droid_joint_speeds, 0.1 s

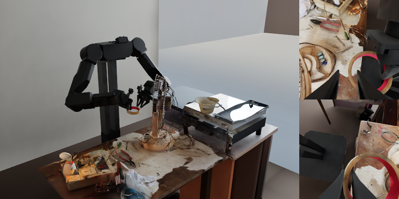R joints -20 34 38 -106 -53 58 69, 268 -74 176, -11 60 -79, 98 19 0, 12. L joints 32 -20 -52 102 46 -24 -61, 351 -53 216, 11 -71 -69, -99 -17 1, 30. Camera 1717 -1164 904, -70 62 -34, 66 75 0

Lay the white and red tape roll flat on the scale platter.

[0.00, 0.00, 0.00, 0.00, 0.00, 0.00, 0.00, 1.00, -0.01, 0.01, 0.01, 0.01, -0.03, 0.00, -0.01, 0.69]
